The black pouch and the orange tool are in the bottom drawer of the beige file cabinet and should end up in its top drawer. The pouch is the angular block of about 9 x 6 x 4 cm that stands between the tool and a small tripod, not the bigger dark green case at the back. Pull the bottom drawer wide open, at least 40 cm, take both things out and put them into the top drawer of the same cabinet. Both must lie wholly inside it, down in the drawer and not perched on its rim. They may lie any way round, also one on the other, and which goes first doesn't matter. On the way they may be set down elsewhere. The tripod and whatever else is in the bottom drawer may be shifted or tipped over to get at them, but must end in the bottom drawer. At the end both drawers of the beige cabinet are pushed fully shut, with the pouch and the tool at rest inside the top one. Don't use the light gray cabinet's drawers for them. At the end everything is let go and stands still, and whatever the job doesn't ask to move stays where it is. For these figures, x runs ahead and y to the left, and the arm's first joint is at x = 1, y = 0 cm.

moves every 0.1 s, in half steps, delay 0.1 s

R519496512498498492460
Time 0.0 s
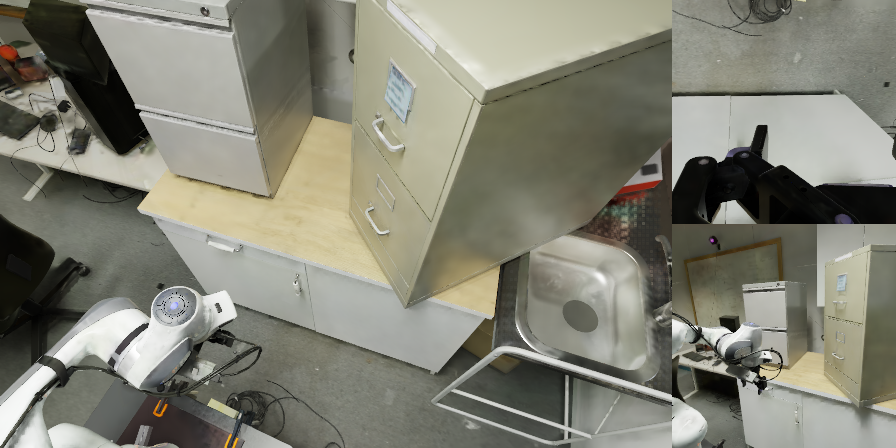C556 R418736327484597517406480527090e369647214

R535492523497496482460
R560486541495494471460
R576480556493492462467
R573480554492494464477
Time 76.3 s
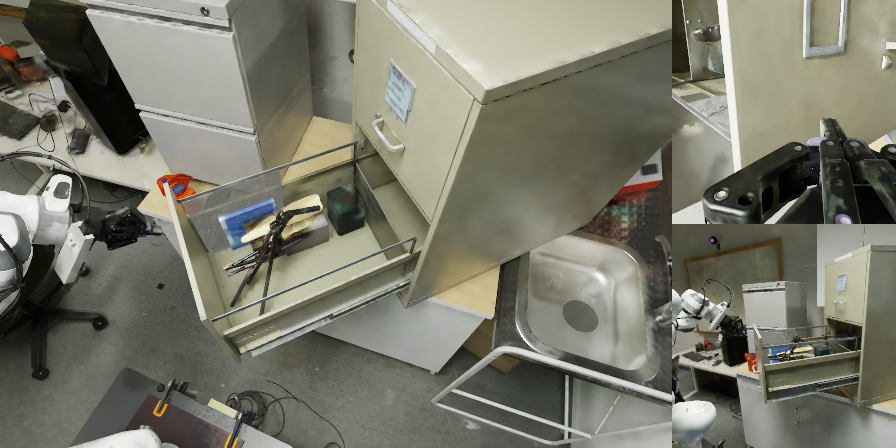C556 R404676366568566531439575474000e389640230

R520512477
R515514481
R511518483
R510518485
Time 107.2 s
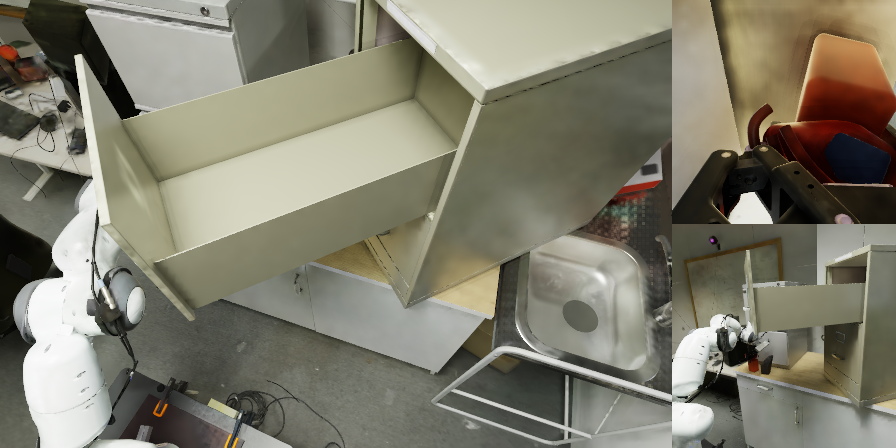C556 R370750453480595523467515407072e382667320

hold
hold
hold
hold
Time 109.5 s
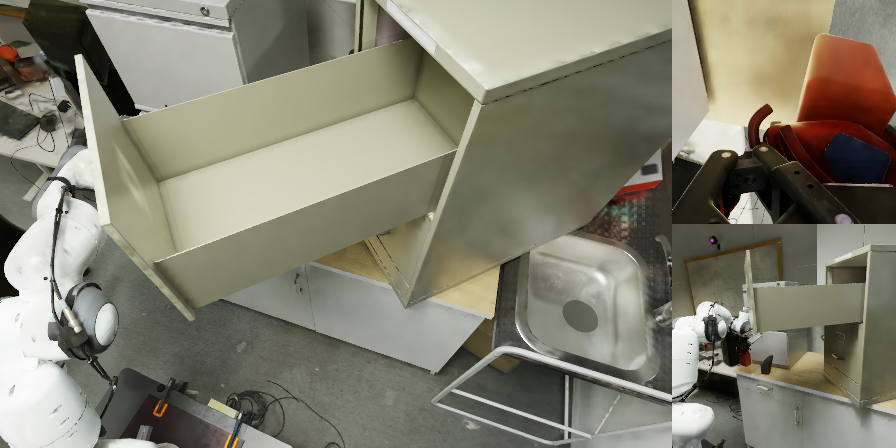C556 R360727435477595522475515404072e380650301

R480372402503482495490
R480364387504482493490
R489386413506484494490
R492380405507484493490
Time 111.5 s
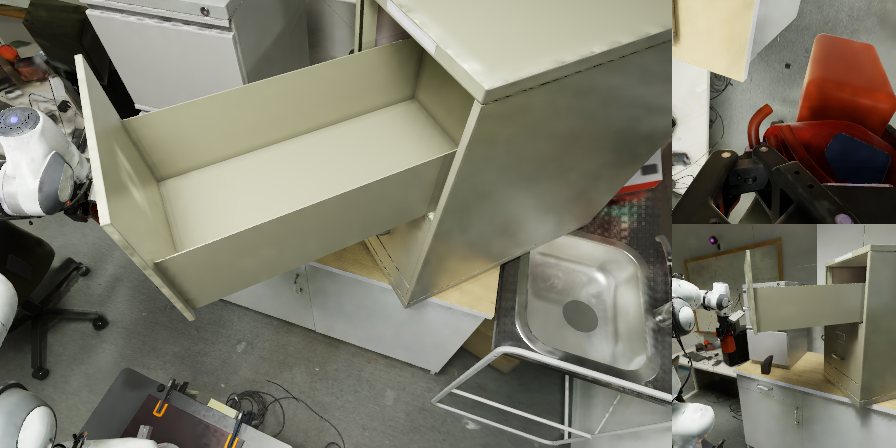C556 R354687395482595524490522403072e380635260

R502506504
R501508506
R500508504
R498506506
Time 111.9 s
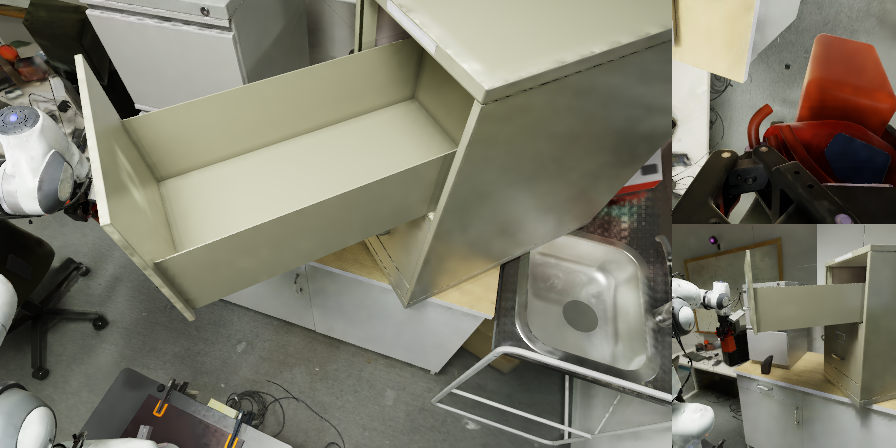C556 R354687395482596523490521403072e380635260

R498504503
R498500503
R498498503
R501468465502500497490
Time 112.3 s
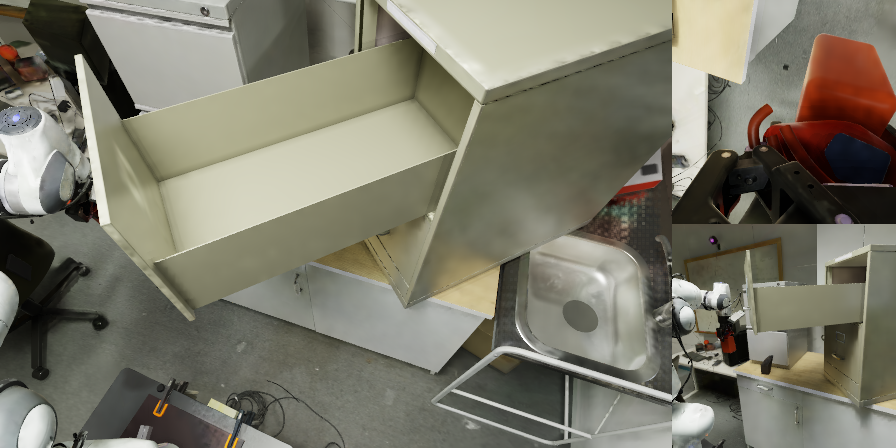C556 R354688395482596523490521403072e380635259

R503440428504500493490
R512414392504500490490
R521398366505502489490
R538398356506504490490
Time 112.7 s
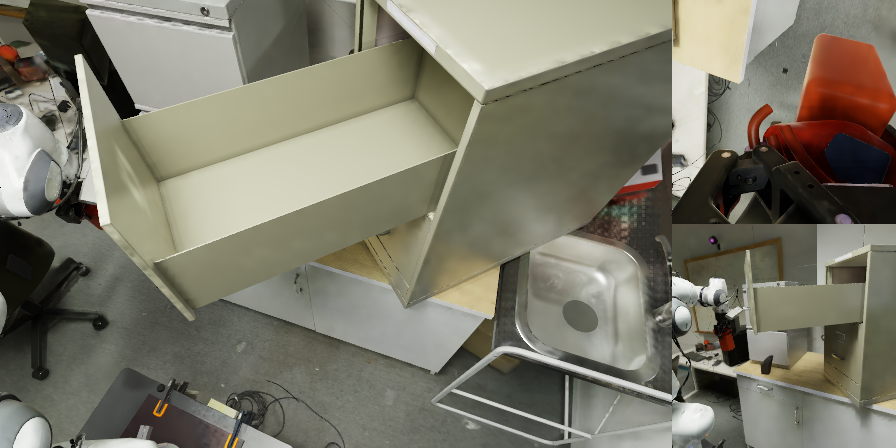C556 R355678386485596524492523403072e380636253

R551406357506506490490
R565420361506508490490
R574430369505508492490
R581436374507510493490
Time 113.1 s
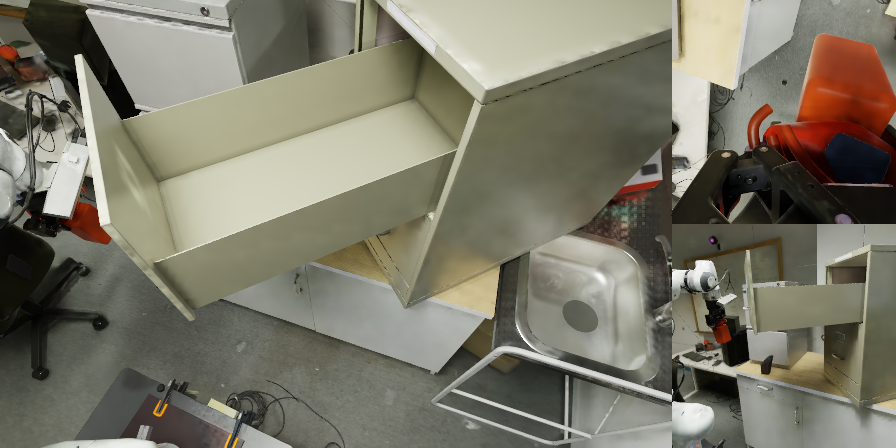C556 R362662367492596527490526404072e381638237

R583438378507510493490
R575448391506510494490
R565456406506508494490
R557464418505506496490
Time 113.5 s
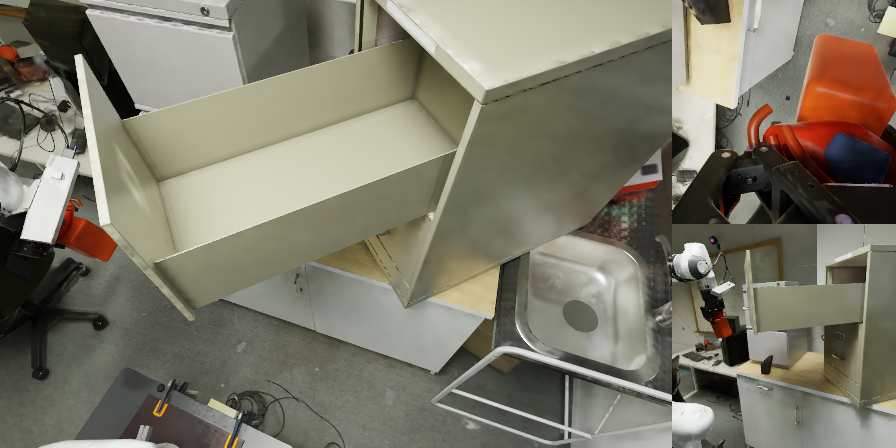C556 R374650348498595531485530406072e381642224

R542480446
R542478449502504497490
R546474446502504497490
R553466439503504495490
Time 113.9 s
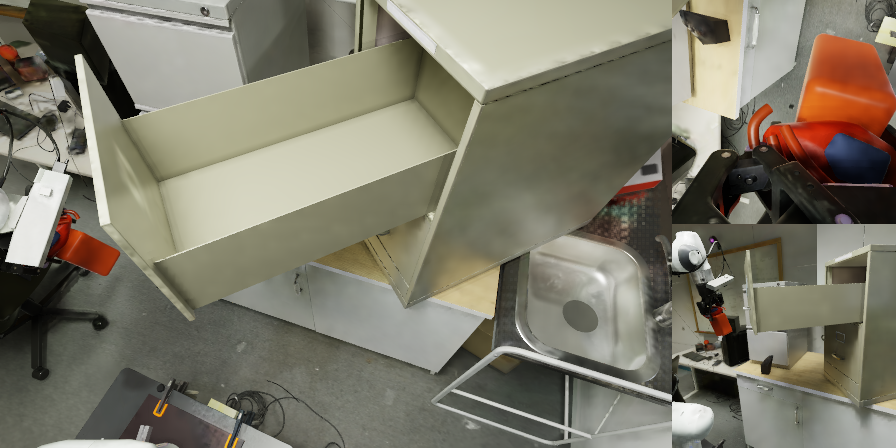C556 R379646341501595532482532407072e381644218

R544470450
R545466448502502497490
R547464445503502495490
R553460439503504495490
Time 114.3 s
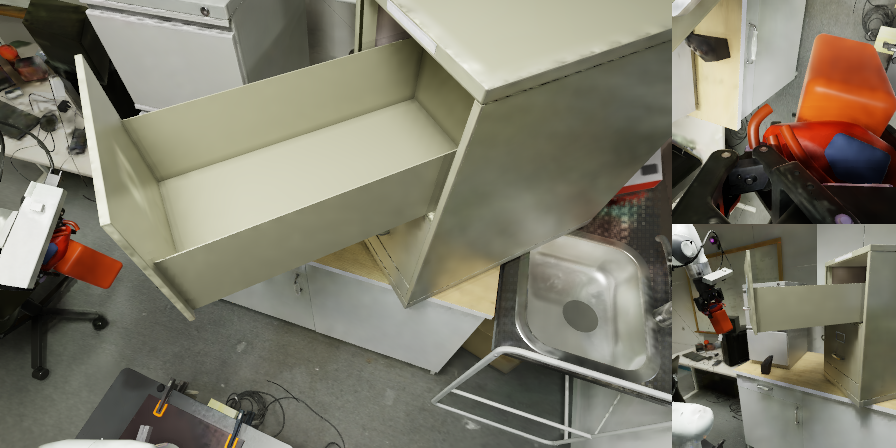C556 R385641332504594533479533408072e381647213

R545468453
R546466451503502495490
R550466449503502495490
R556462443503502495490
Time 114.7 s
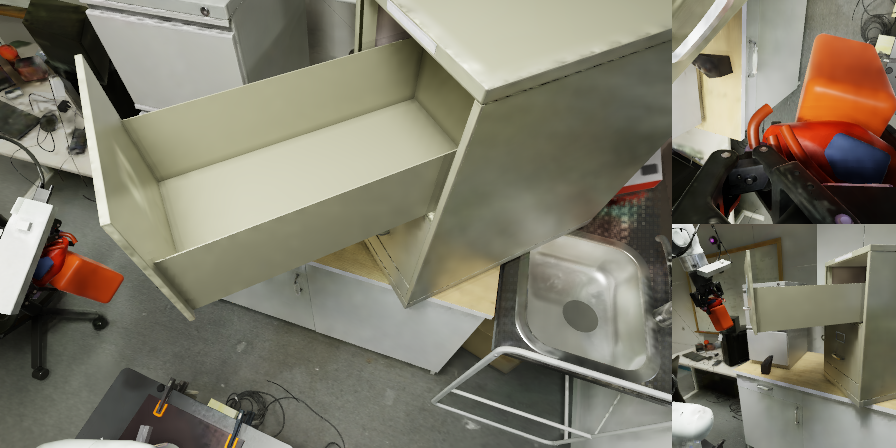C556 R391636323508593535475536410072e381649210

R547468456
R549466453502500497490
R551464450503502495490
R559460445503502495490
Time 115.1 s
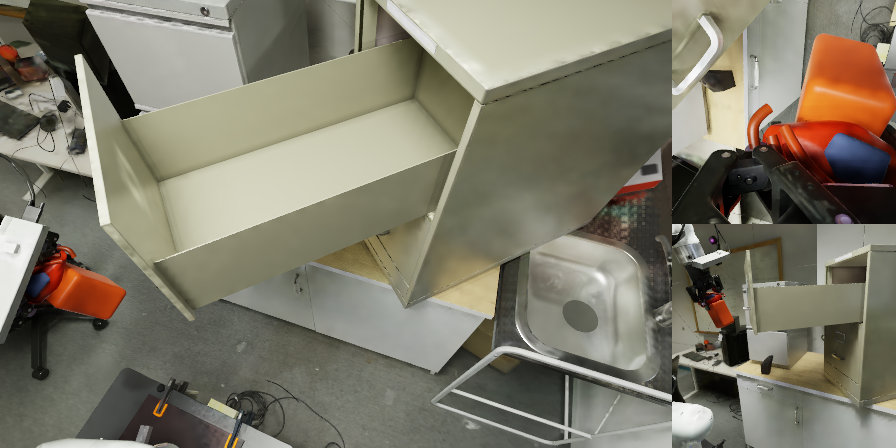C556 R398630312511593536471538412072e381651207

R549468457
R551466457503500495490
R554466456502502494490
R561460449502504494490
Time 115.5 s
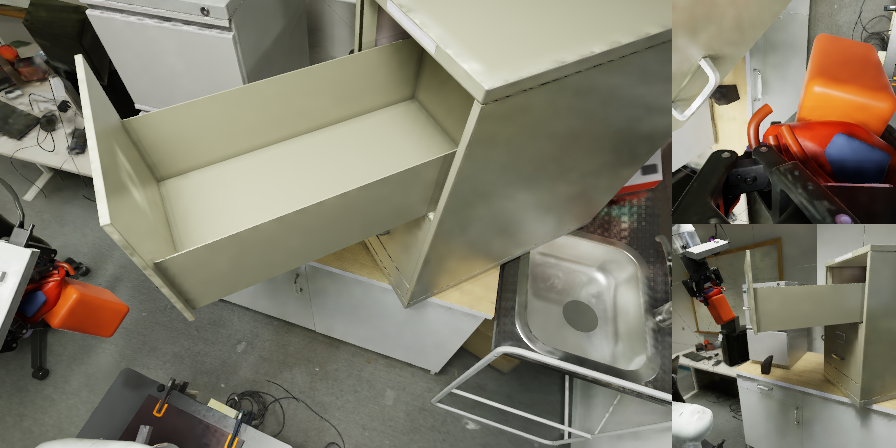C556 R404625303514592537468540414072e380652206

R551468464
R554466463503500495490
R560464462503500495490
R569458456504502493490
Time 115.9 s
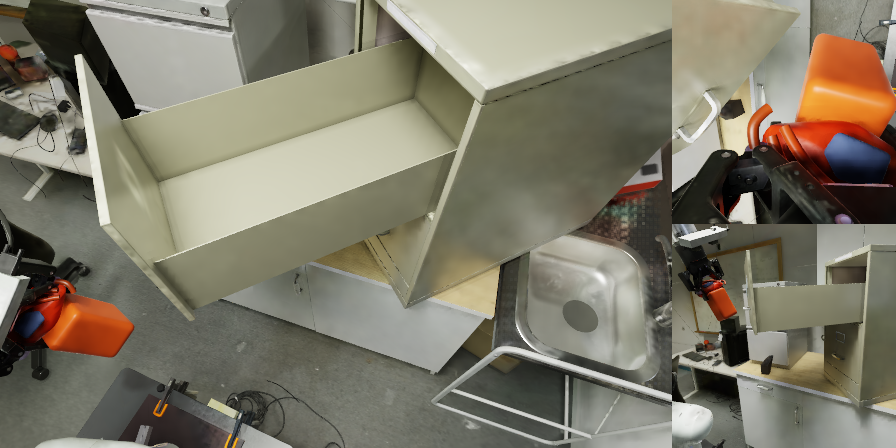C556 R410621296517591538465542416072e380652205

R558466468
R564462474503500495490
R571460481503502492490e500482526
R583454482503502492490e503476533
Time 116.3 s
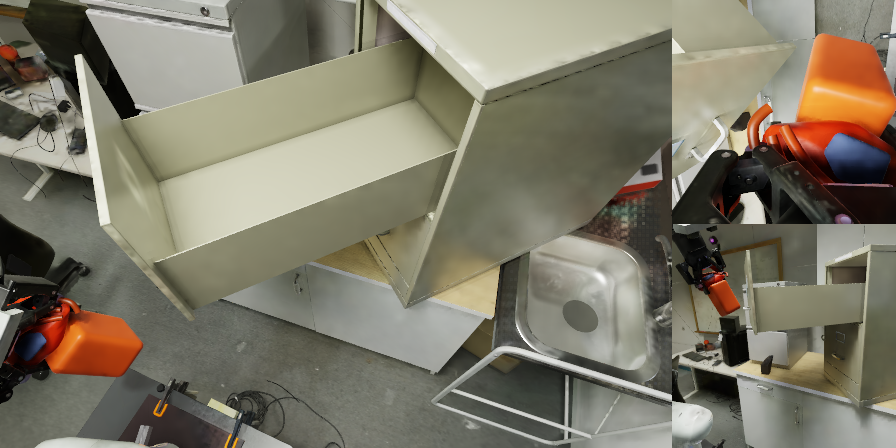C556 R419615288521589541462546420072e380652206

R571462493502500494490
R576460504502500494490
R584456513503500492490
R595452518504502490490
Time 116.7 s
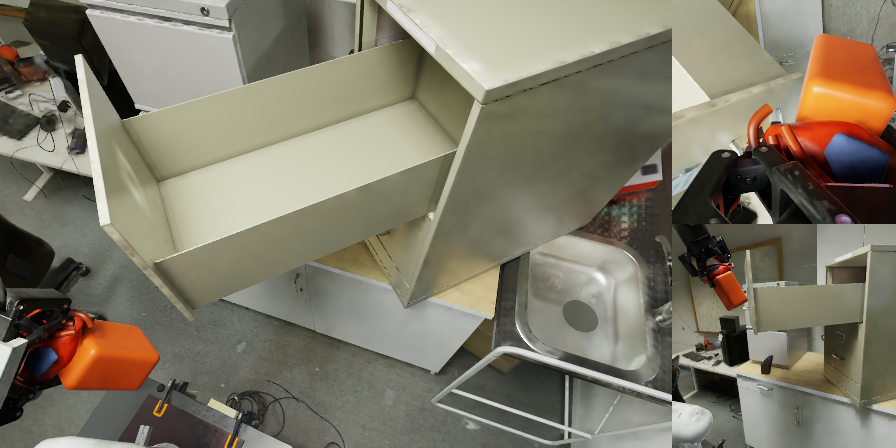C556 R427611284524588542460548422072e381651208

R579458522504500490490
R583454534505498489490
R587450546508498488490
R600446552509498487490
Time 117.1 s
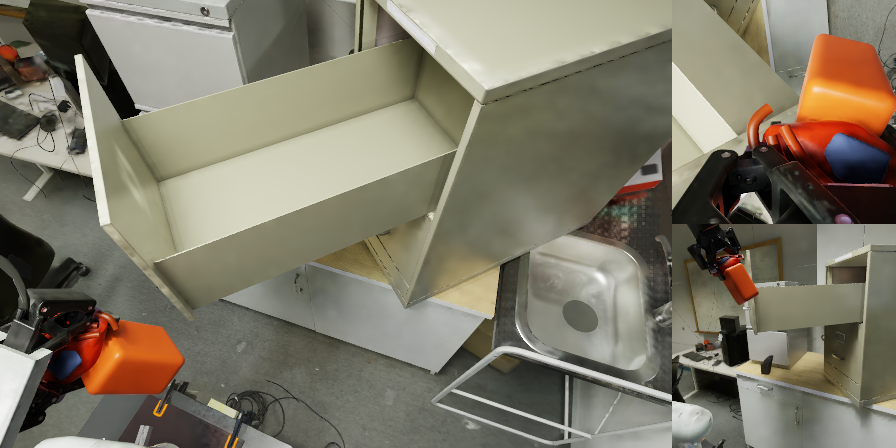C556 R438605284528586543458552425072e383648212

R585454549506496487490
R585454557506496487490
R586450562509496487490
R592444568510496485490
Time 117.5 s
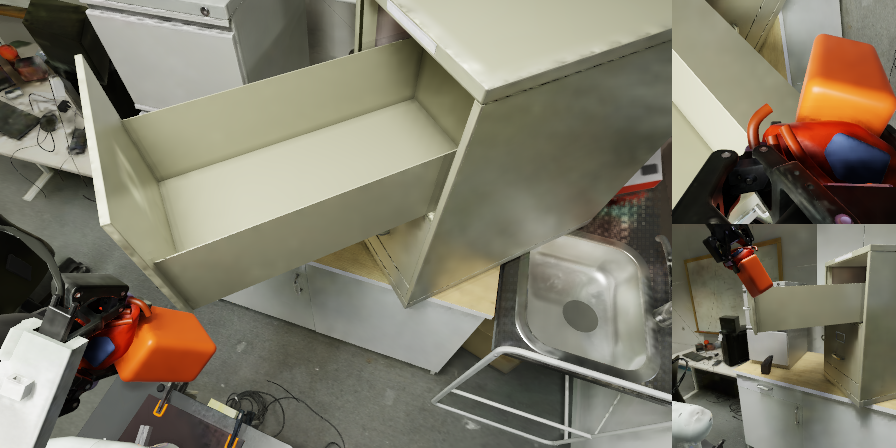C556 R449600287532583546458555428072e386645217

R577454561507494485490
R575452569507494485490
R572450580508494484490
R579444588511494483490
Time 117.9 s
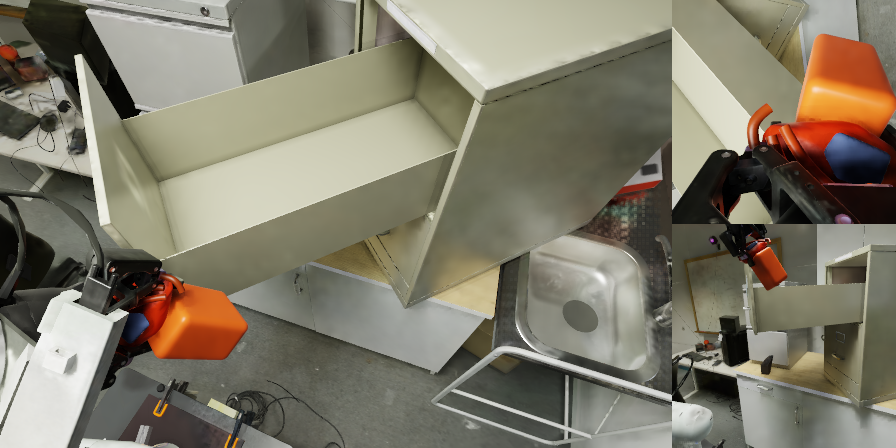C556 R457596292535581548459559430072e389642223

R565454580507492485490
R553454591507492485490
R541452602507490485490
R537448616510490485490
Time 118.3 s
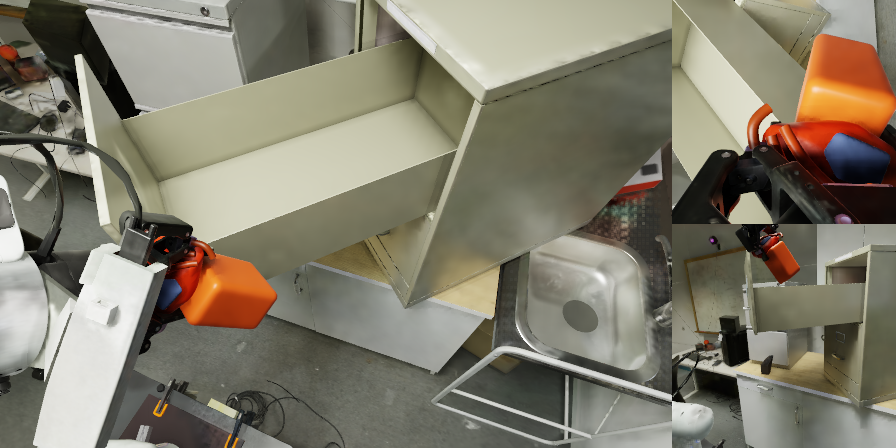C556 R465592300539578550461563433072e392640230

R528456601509488487490
R519462605508488488490
R508464610509486489490
R503464621509486489490
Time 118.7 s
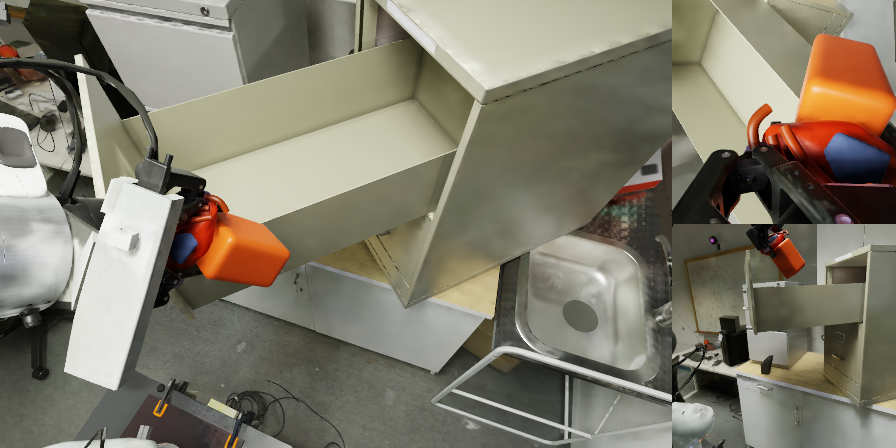C556 R467588311540575552464566434072e394638237

R504468602508486491490
R499478606506486494490
R494484610505486496490
R487488620505484496490
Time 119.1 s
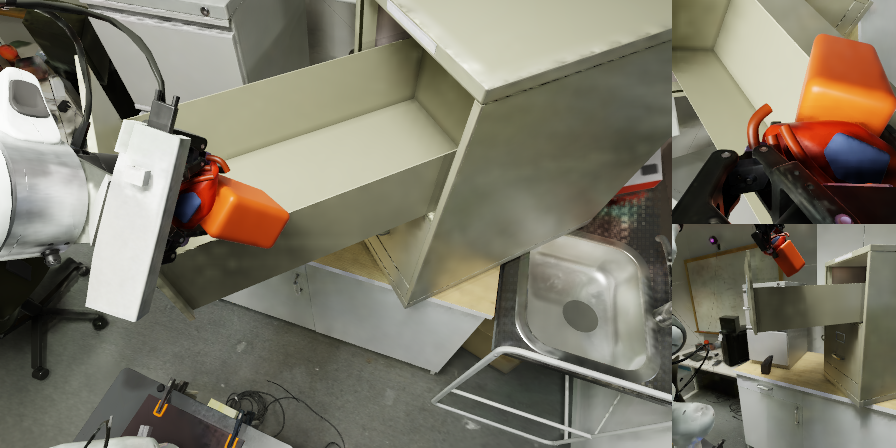C556 R466586322538574555467567433072e395637244

R492488602506488494490
R486498600504486498490
R481508600503486502490
R475518605502484508490
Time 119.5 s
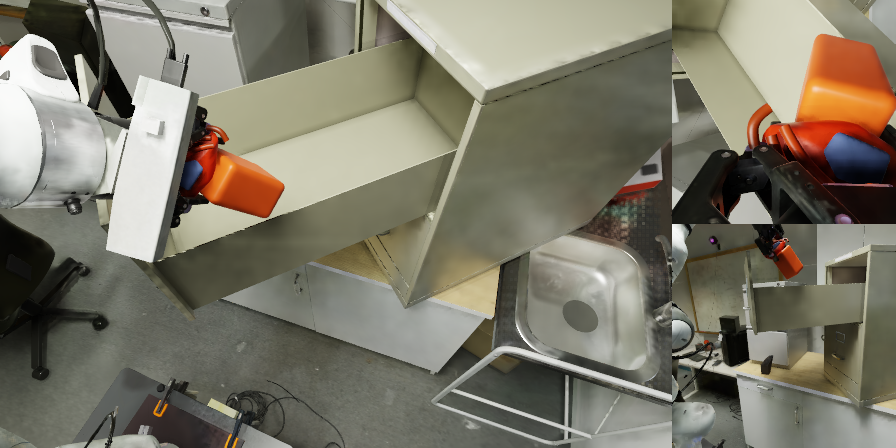C556 R463588334535575556469566432072e395637251

R482514588501486506490
R477528580498486511490
R470542573494484513490
R462556571490482520490
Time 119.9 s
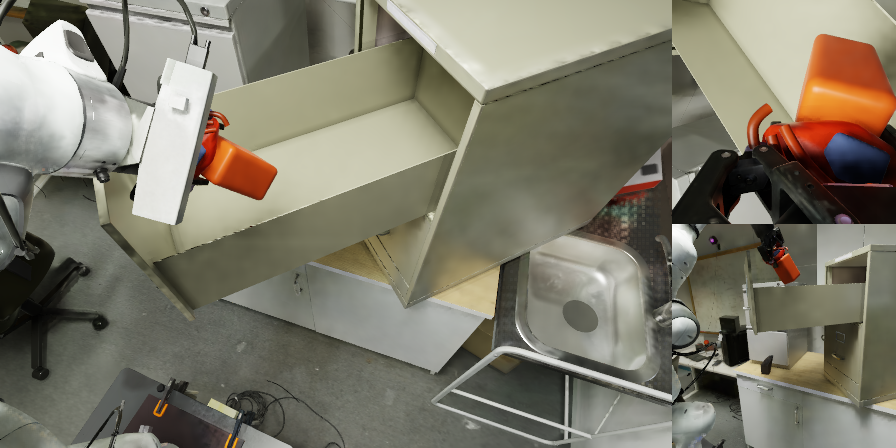C556 R458594345525579556468561428072e396636257

R472542555493486515490
R470550550491484518490
R466556545488484519490
R462560540489482521490
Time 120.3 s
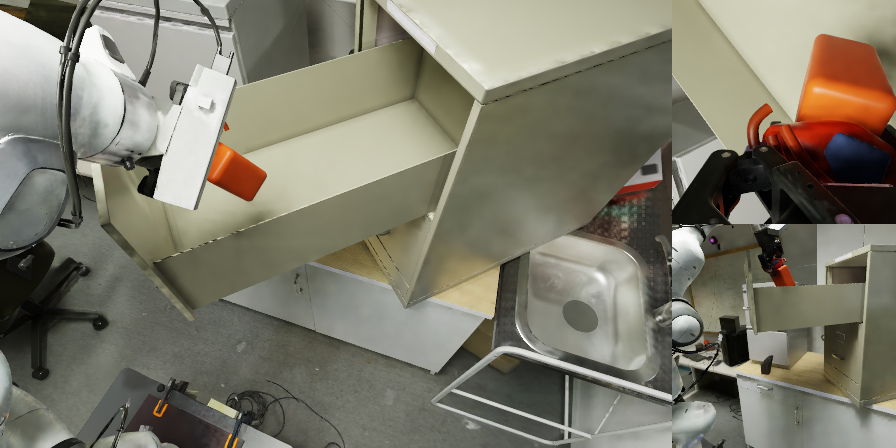C556 R454602350514584552465553423072e396637261

R460566541485480524490
R455572540484478528490e501506546
R460566536487480525490
R463566536485482524490
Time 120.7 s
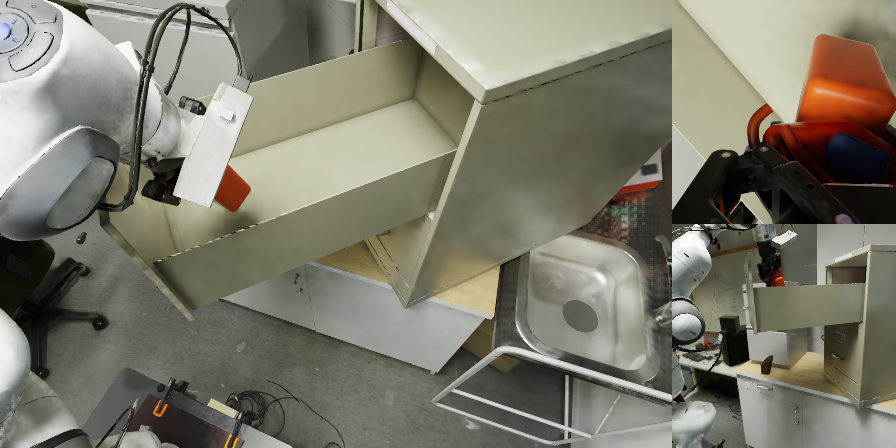C556 R446613354496590543464539415072e397637267

R458568535484482525490
R463564531484484525490
R469560530486484522490
R473550530488486519490
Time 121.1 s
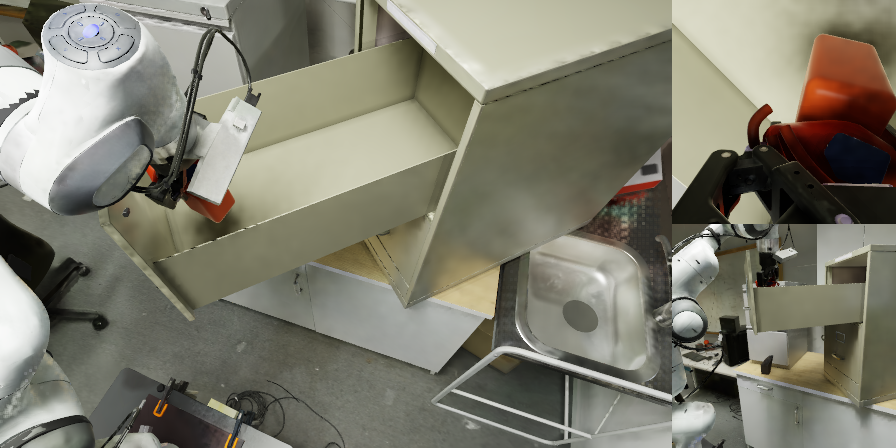C556 R439623358482593533466525409072e397639273

R474542526491486518490
R484526518495490511490
R489518514496492510490
R488512511499492509490
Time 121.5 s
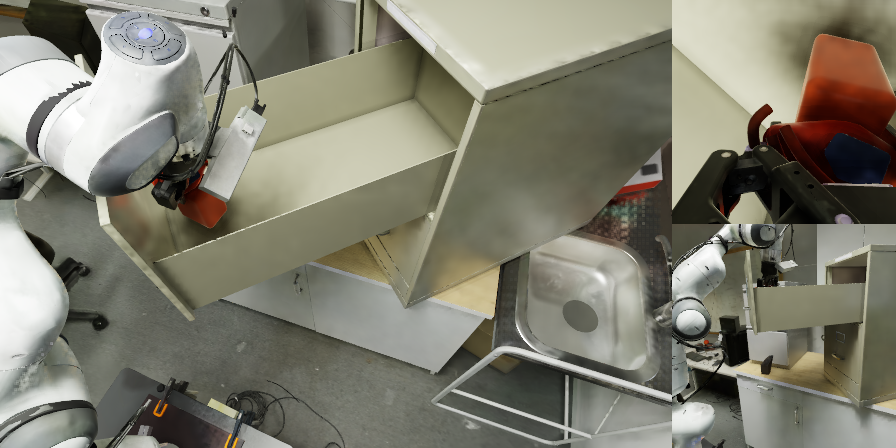C556 R436629361474593526468517407072e397640277

R486510510499492509490
R491510511499492509490
R494506510501494506490
R496506510501494506490e505504508
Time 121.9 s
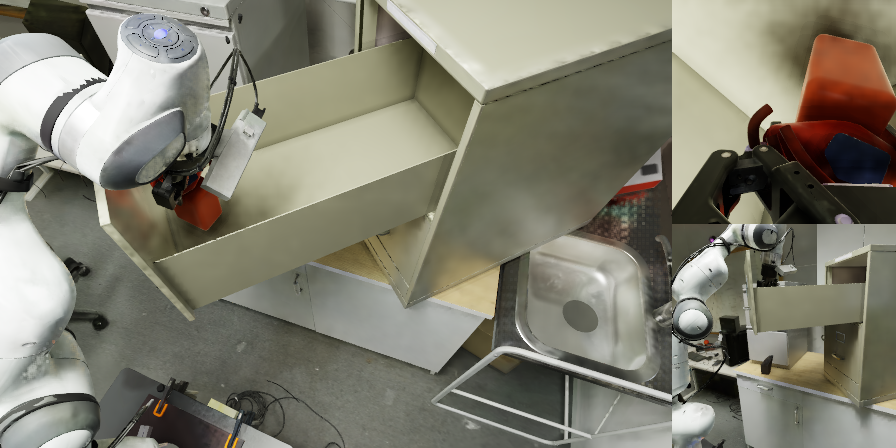C556 R434631362471593523469514406072e397640279

R495508508503494507490
R491508506502492508490
R491508506502494508490e505504508
R492506505502494508490
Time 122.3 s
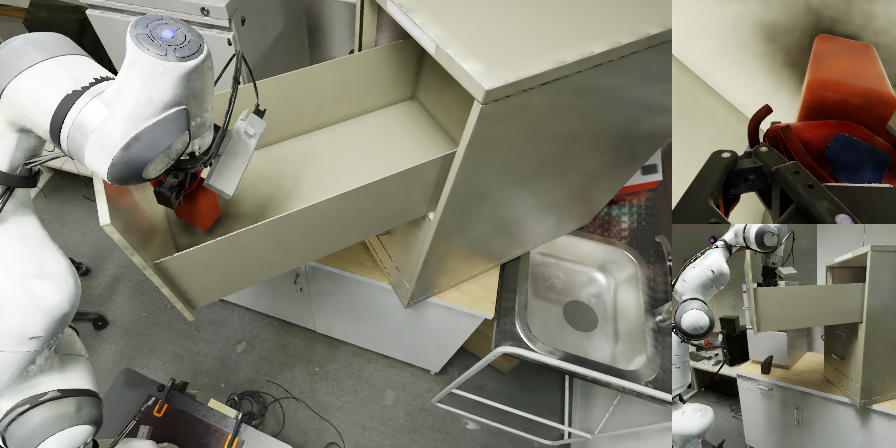C556 R433633362469593521470512405072e398641281

R496502507503494507490
R497498505504494505518
R498496503505496503518
R501494503506496502518
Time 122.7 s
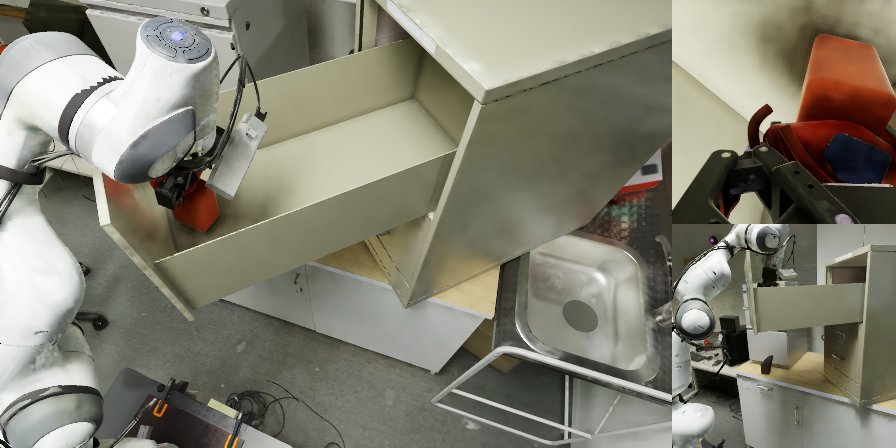C556 R432633362468592521470511405082e398641282

R501496503505496503512
R501502503504496505500
R502508504
R502512504
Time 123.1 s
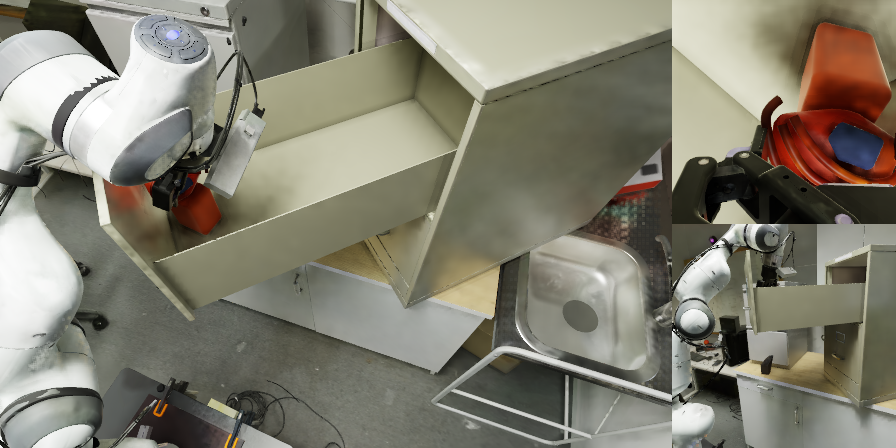C556 R432631362467592523471513405090e398641282

R501512503
R499510502
R499504502
hold
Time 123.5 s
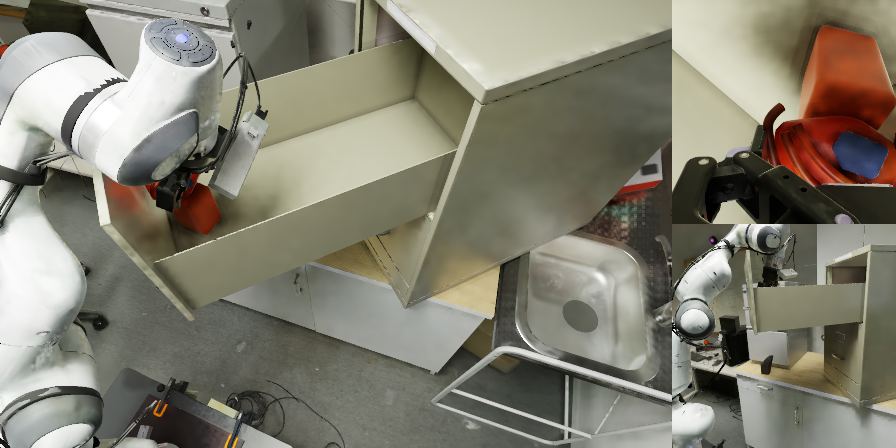C556 R433633363466591522472512405090e398641282

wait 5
R500496493
R500494486
R513474480505508489500
R526454474511514479500
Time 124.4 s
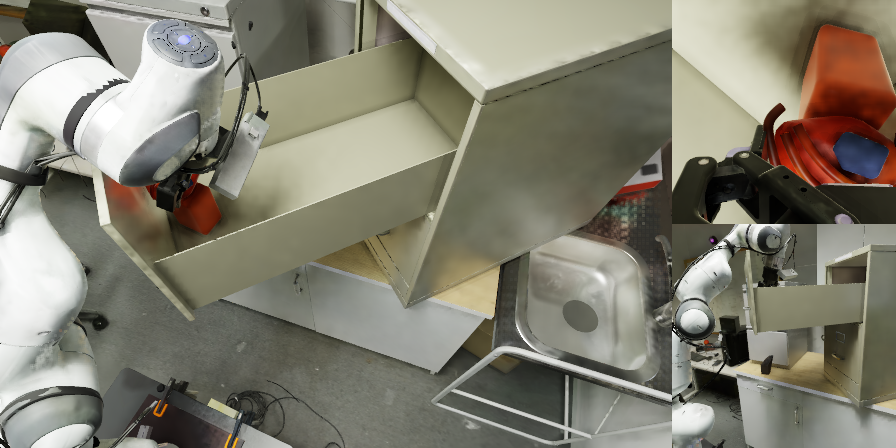C556 R434632362468592523471513405090e398641280

R542432472517520466500
R549418472522524462500
R559412471521528459500
R564414470521530459500
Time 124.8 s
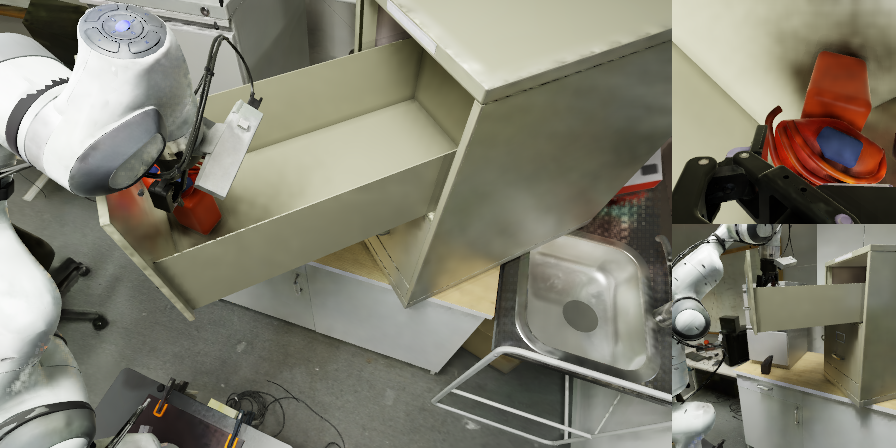C556 R442621357491594533465528411090e396639273

R544440483516522472500
R519466496511512486500
R505488508505506496500
R504500512
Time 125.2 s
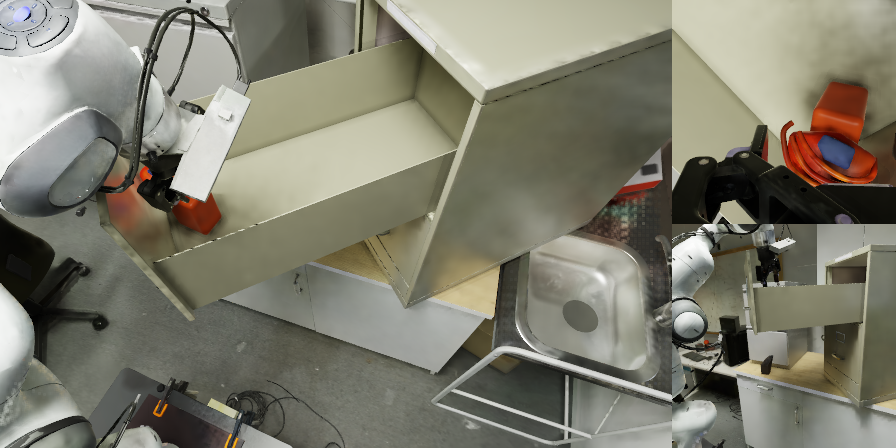C556 R446615354500592538463536414090e396638269

R503502514
R503500514
R502500511
R503498507e498498492
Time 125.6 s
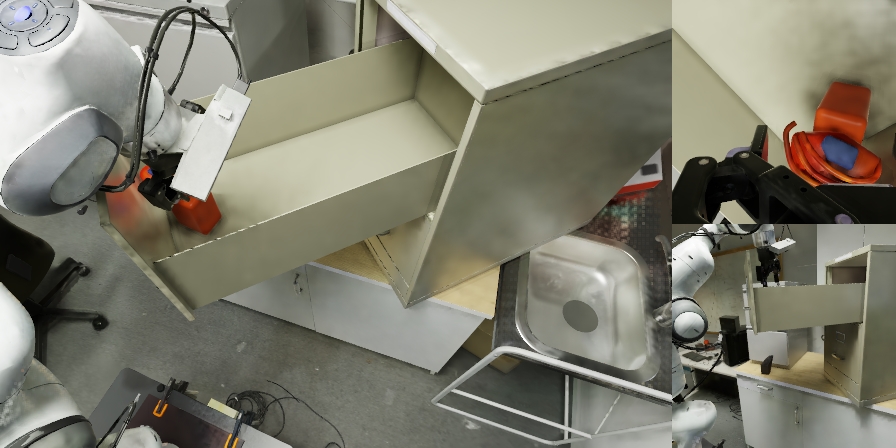C556 R446615355501592538462536415090e396638269

hold
Re499498490
Re499498490
Re499498490
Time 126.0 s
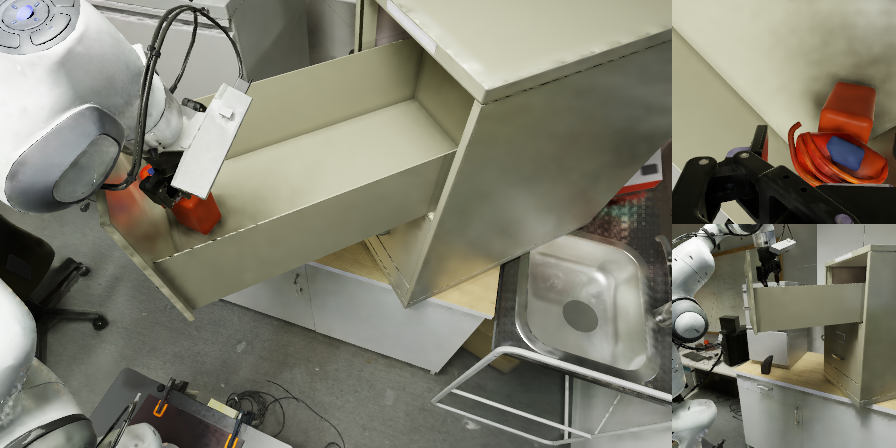C556 R447615356502592538461536415090e396638269

R497496498
R497496498
R498496496
R500498496
